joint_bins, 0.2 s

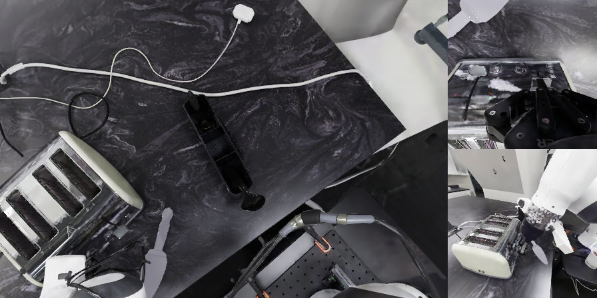R joints 19 9 20 -129 -31 151 58, 478 363 128, 34 2 -94, -9 100 -1, 0. Camera 325 83 1029, 17 -15 -97, -65 -76 0

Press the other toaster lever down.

129 133 126 128 121 132 134 0
